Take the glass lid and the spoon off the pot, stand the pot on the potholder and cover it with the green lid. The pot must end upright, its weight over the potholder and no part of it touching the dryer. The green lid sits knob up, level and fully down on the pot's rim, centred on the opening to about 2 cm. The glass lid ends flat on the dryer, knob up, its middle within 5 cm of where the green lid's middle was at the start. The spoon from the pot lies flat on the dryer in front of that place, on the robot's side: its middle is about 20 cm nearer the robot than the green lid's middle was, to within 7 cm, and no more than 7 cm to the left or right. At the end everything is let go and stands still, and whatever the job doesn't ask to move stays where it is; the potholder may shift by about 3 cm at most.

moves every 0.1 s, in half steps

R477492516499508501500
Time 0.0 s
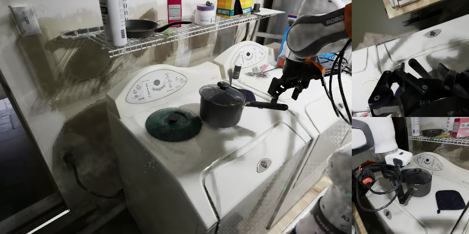C536 R596603416503600506406504467088e620503300

R453484532497518503500
R430474547496526504500
R437476546494522503500
R432478550493528504500
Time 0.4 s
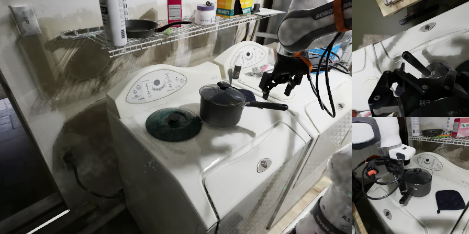C536 R589601420502600506403503476088e617501305

R429478550490534504500
R435478545490534504500
R430476547487538504500
R424476550487542504500
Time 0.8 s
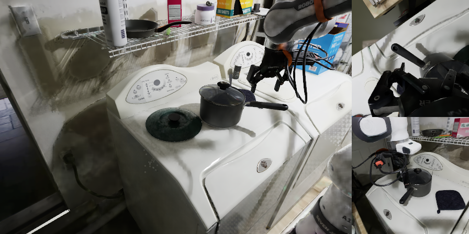C536 R581599426500600504401501489088e614499312

R434478543488538505500
R430480547488540505500
R425480549487542506500
R436480542488538505500
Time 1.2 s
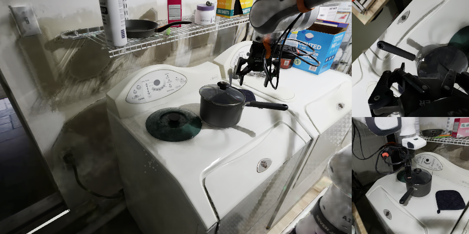C536 R570596433498600501401498510088e609498322

R430480545488538505500
R425482549487538504500
R424482547488538505500
R442486537490526504500
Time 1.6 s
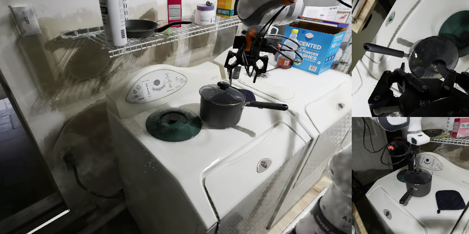C536 R561594440496600499404496527088e605498330

R447490531491520502500
R455490527491516502500
R455488525491514502500
R458488522491512502500
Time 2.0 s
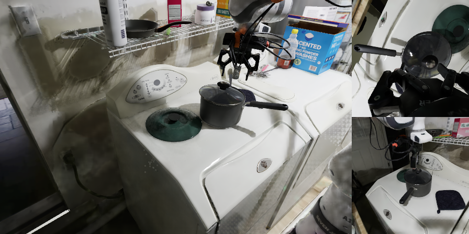C536 R555593444495600498406496533088e602499336

R462490518493510501500
R468492515493508501500
R471492513493508501500
R473492511493508501500
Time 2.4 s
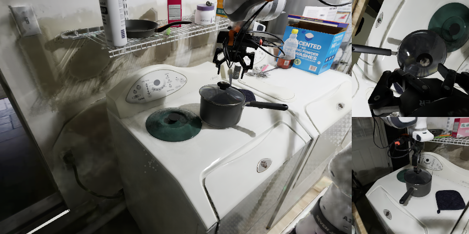C536 R552593446495600497406496535088e600500340

R474490510494508503500
R474490510494508503500
R480492505494506503500
R484492501493506501500
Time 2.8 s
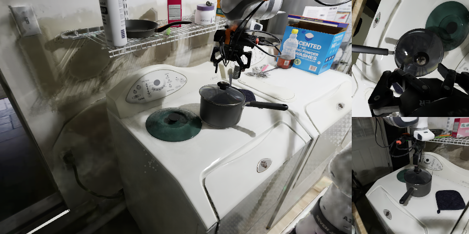C536 R550593448494600497407496536088e599500341

R487494498493506501500
R489494497494504503500
R490494498494504503500
R490494498496504501500
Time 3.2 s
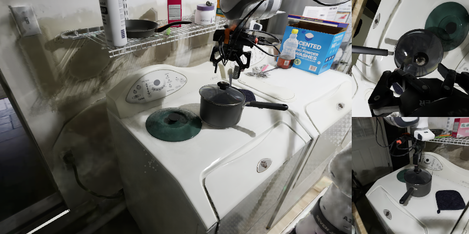C536 R549593448494600496407496537088e599500342

R493494498
R494496500
R496498498
hold
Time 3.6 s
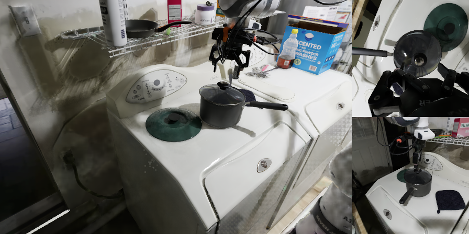C536 R548592448494600495408496539088e599500343

hold
hold
hold
R500530500500500500489
R497560500501500501489
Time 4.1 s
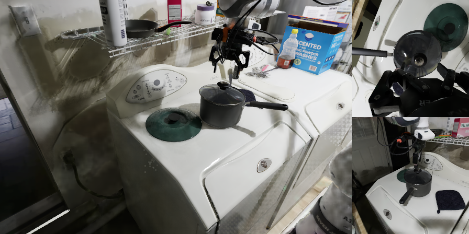C536 R548593448494600494408497539081e598501343

R496576501501500501492
R494574503
R494560503
R497540503506498503500
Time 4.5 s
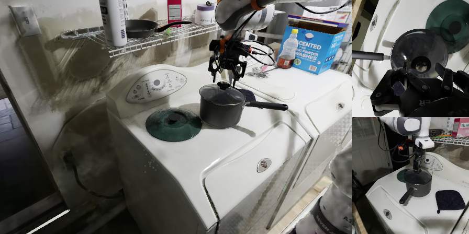C536 R547602447494600493408498539078e597501346

R499526501507498502500
R499516501507498502460
R499510501507498502460
R500508503507498502460
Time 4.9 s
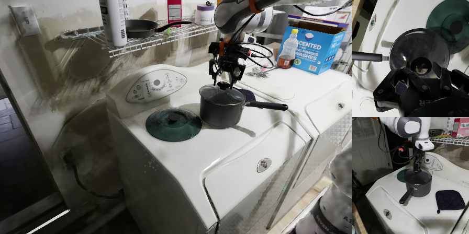C536 R547604447495600492408498539065e596502347

R501508501507500502460
R503508503507500502460
R503508503507500502460
R503508503507500502460
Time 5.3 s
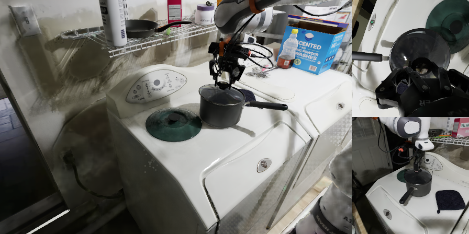C536 R547604448494600494408497539055e597502347

R503508500
R504508499
R503508497
R503508497
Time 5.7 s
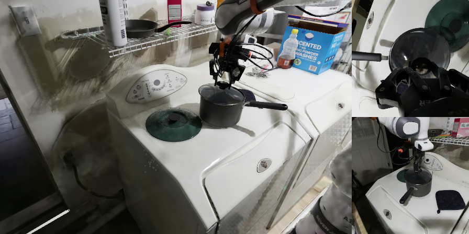C536 R547604448493600496408495539055e597501346

R502460493502498496490
R499412487503498492490
R501412486503498492490
R502418487503500492490
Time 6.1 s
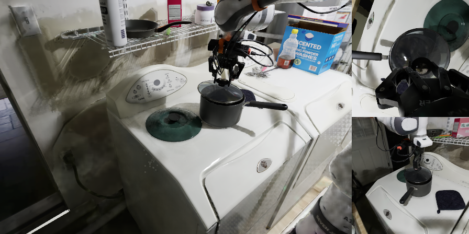C536 R545599448494600498408495538055e598501344

R508440490500500494490
R513460494499500493490
R514472495497500494490
R514474498497500494490
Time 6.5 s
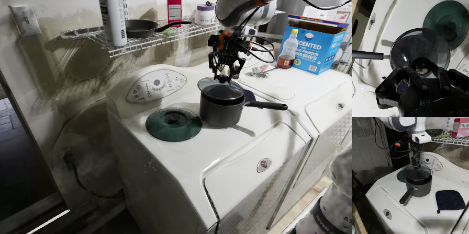C536 R545596447495600498408496538055e598500342

R511474498497500494490
R509478498
R504486499
R503496500
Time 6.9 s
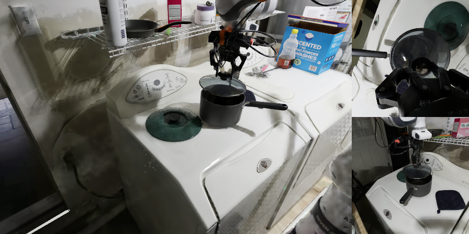C536 R546593446497600498408498538055e599500341

hold
R500506500
R500506500
R500506500
R500506500
R500506500
R500506500
R500504500
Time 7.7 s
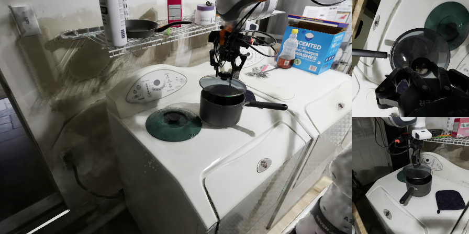C536 R546593446497600497408498538055e599500341

hold
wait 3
R519496480
R540494458501502501490
R551490449
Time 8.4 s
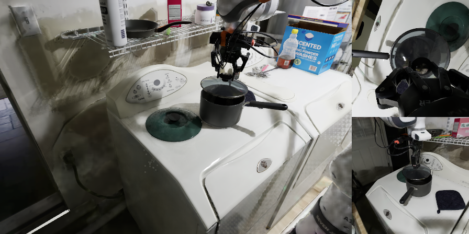C536 R549594445497600496408499539055e599500340

R572484448504504502490
R586480455507504502490
R570484467507502502490
R574486484508502503490
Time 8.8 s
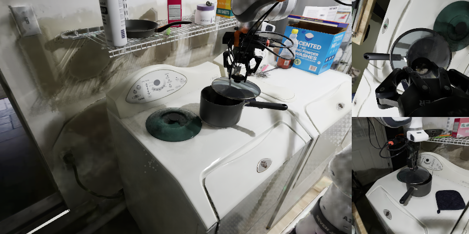C536 R559592439498600497410499544055e604498332

R578490503508502503490
R587492516511502503490
R567494518510500505490
R565498527510500505490
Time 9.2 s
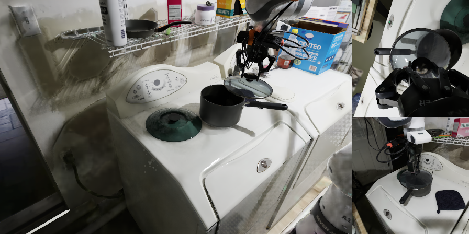C536 R571591441497600499412498547055e607498329

R565498536510500502490
R571498546510500502490
R556500538510498502490
R557508545508498503490
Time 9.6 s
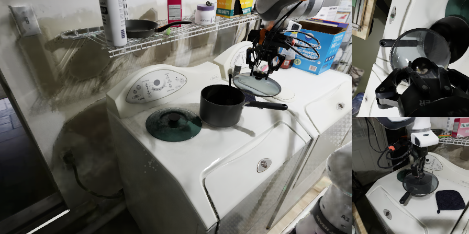C536 R581591445496600502414496550055e608498329

R558514553507498502490
R568522560507498502490
R553518552506496500490
R553528552506496500490
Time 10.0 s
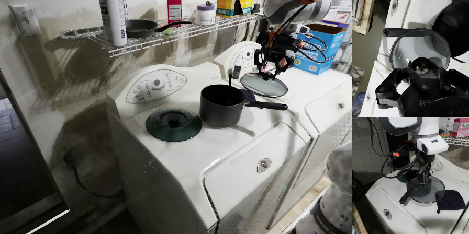C536 R591594450496600504415495552055e608498332

R553536549506494500490
R549538548504494502490
R546554534504494502490
R540568523504494502490
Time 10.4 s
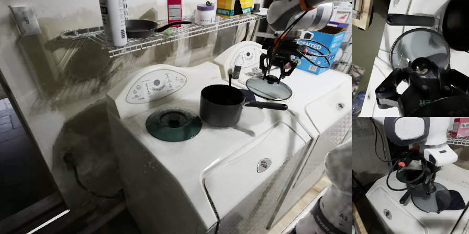C536 R599601454497600504415495552055e608499337

R523556517504494502490
R510566499503494503490
R502570487504494504490
R500580476504494504490
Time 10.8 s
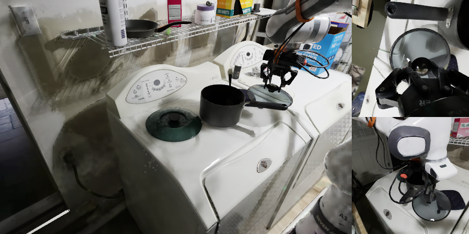C536 R601610454498600503414497551055e607500340

R500562482505494506490
R497566481505496506490
R494570484505496506490
R492580483505496506490
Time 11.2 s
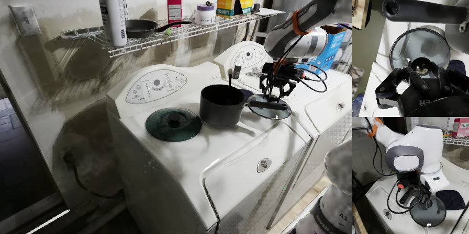C536 R602622449498600503414497551055e607500342

R492570488505496506490
R493556495504496504490
R496538504504496504490
R494528508507496505490
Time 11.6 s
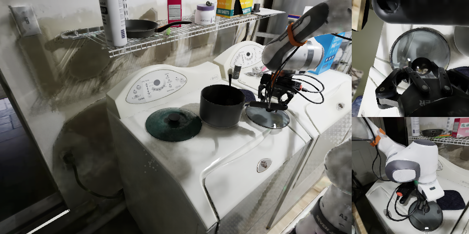C536 R602631447498600503414497551055e606501346

R492520510507496505490
R494516508505496506490
R493512507505496506490
R493508507504496504490
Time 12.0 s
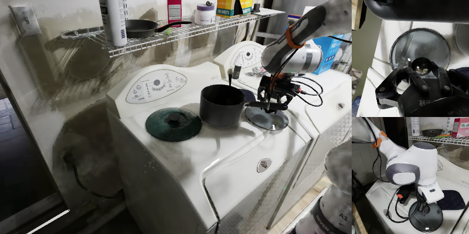C536 R602633447498600504414496551055e605501347

R493510507504496504520
R494510505504496504520
R494510505504496504520
R494510505504496504514
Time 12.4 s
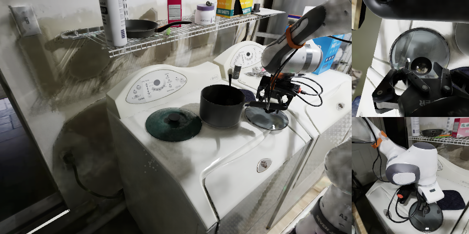C536 R601633448497600504414495551073e605501347

R494510503503496503505
R496510501
R497508500
R497504500
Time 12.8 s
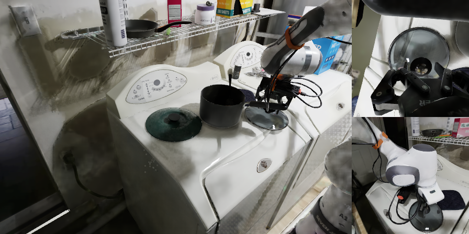C536 R601634448496600505413494549075e605501348

hold
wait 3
R496460498
R494420497
R469384498510502491500
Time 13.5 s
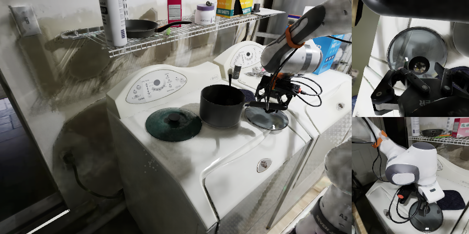C536 R600631449496600507413493549075e605501345

R446360497517504480500
R430370494524506470500
R424388490527508465500
R430414488530510462492
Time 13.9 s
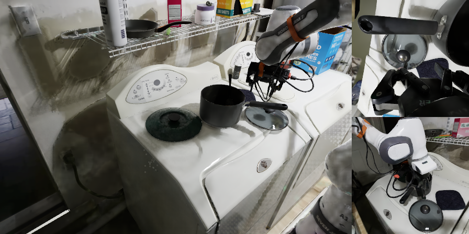C536 R589614452505598519412496547075e606499335

R438432488532512461492
R441444494533514459488
R442448501535514458495
R469462504526512469495
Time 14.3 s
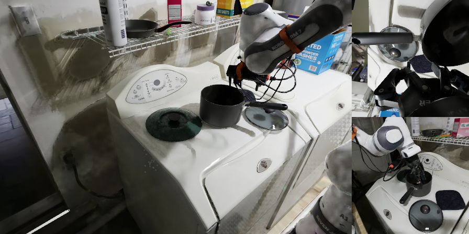C536 R574606451525590536413505549061e603498329

R470460514526512469500
R465456527530514468500
R472460528526514472500
R458466540526512472500
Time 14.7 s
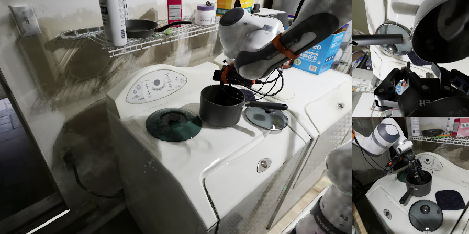C536 R567602451536582545415510551061e600498330

R458468549524512473500
R458470554525512474500
R461474552522510480500
R469478552518510484500
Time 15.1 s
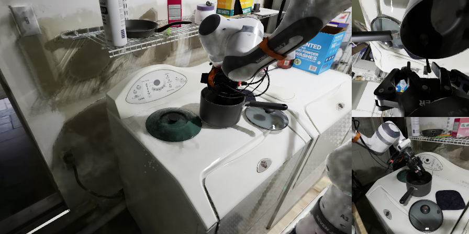C536 R559600455544574551416513553061e596499336

R480478550513510488500
R488478549510510491500
R492478545512508492500
R492478539510508493500
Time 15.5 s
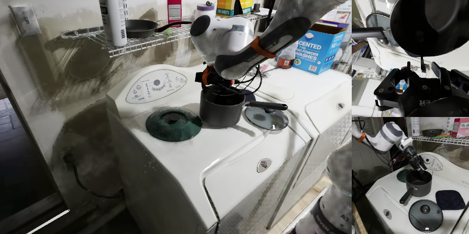C536 R556599459546572552417514554061e594501341

R494478535510508493500
R494478532510508493500
R495478534512508492500
R498480531510508493500
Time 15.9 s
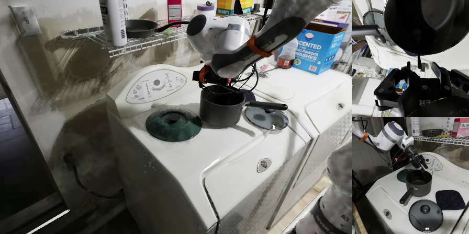C536 R553599461547571553417514554061e593501343

R502482526509508492500
R506482522507508493500
R509482519510506493500
R509480519509506495500
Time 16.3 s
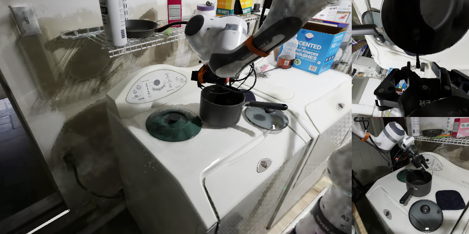C536 R553598462548570553418515555061e593502345

R510480518509506495500
R508484515507506496500
R504490510506504497500
R501496504
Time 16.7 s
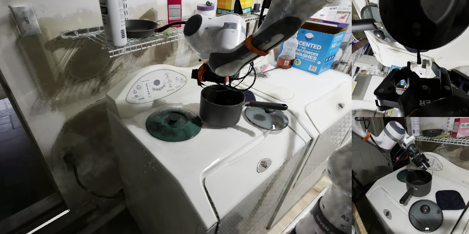C536 R554596464550568554419514557061e592502345

hold
hold
hold
hold
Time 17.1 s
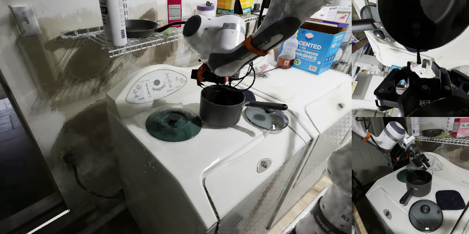C536 R554596464550567554420514558061e592502346

R515520516497498494487
R530540533495498491487
R531542534495498491489
R528542534496500496500
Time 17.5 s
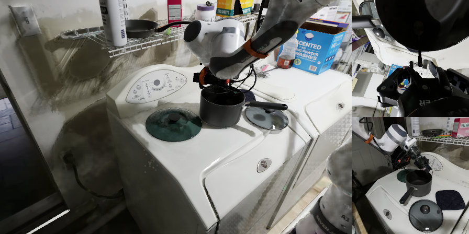C536 R557600466553566554420518557048e591503349

R523532531
R514522525
R510516520
R506510513498498504460
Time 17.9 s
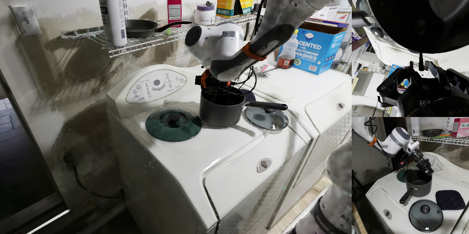C536 R559603469555565553421520558047e591504352

R504506510498496504460
R502504509498496504460
R502504509498496504464
R502504509498496504474
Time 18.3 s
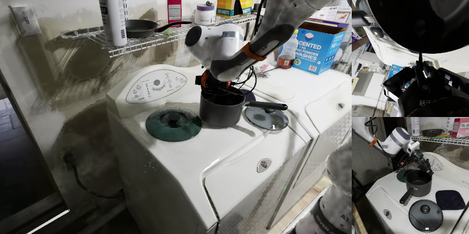C536 R560603469555565553421520558015e591504352

R502504509498496504484
R501504507498496504486
R503504506498496504486
R501504501499498501486
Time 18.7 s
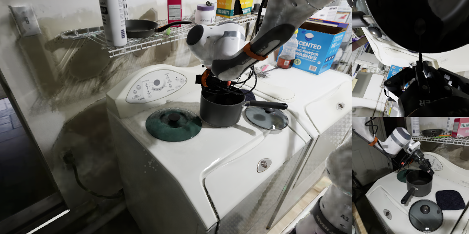C536 R559603470553566553420518557014e591504353

R501504499
R502504496
R502504496
R502504496
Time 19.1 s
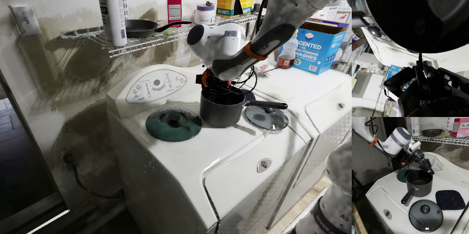C536 R559603471553566553420518557014e591504352

R490460477
R480416456
R471376435
R466346415
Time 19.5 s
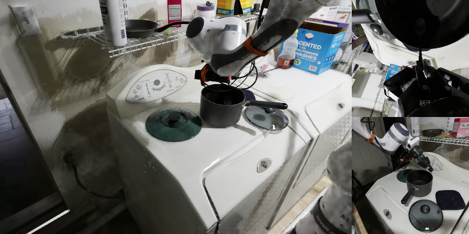C536 R557595468551567554419518555014e592503348

R477376424
R478384412490508509490
R478394401478514520490
R482416408476514521490
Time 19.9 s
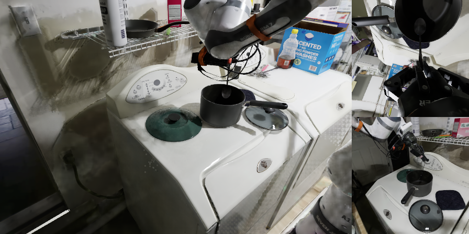C536 R552579458548572550419515556014e595500336

R484432423481512517490
R486458437487510512490
R490478447487508509490
R491486454487508506490
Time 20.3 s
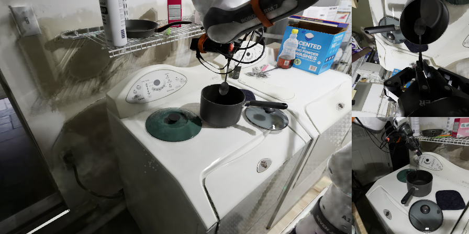C536 R550573452543578545419511558014e597499331

R494486457488508505490
R492484459488508505490
R492480459488508505490
R494480460490506504490
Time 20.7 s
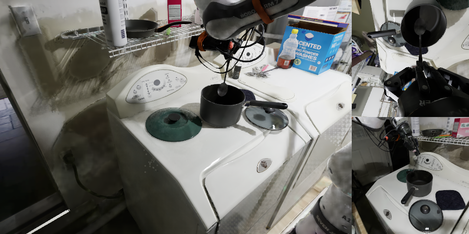C536 R549572449541581542420510559014e598499330

R495482464491506502490
R496484469492504500490
R499486472492504500490
R498488474492504500490
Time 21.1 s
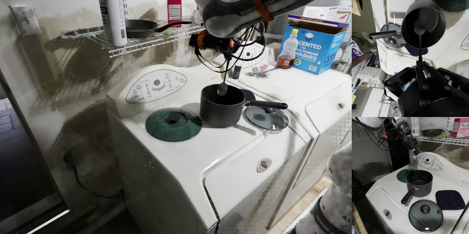C536 R549572448541581541420510559014e598499329

R498488474492506500490
R498488474494506500490
R498490480494504500490
R501492486
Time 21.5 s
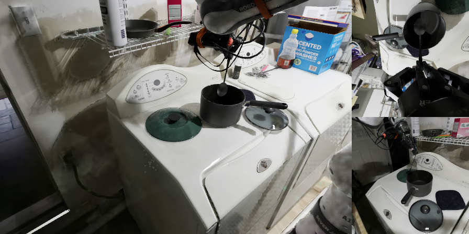C536 R548571446541582539421512560014e598499329

R502496493
hold
hold
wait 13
R491520475494504508490
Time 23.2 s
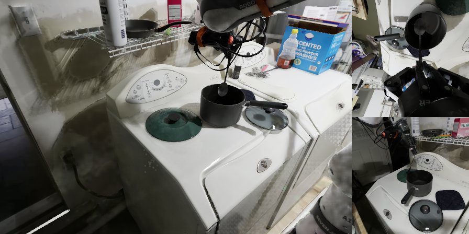C536 R549570445541583537421512561014e598499329

R481534449486508518490
R479540441485508522490
R481550437480512529490
R485556436479514533490
